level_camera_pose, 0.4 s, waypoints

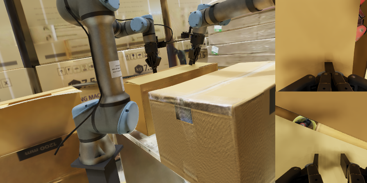R 316 115 1117, -27 94 21, 59 -1 80, 39. L 84 125 1099, 0 100 0, 56 0 -83, 1. Camera 389, -4 20 98, 98 18 0
R579529529473594521559499580039 L521531525500600500556500417001

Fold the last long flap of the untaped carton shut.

R579530529473594521559499580039 L521531525501600500556500417000
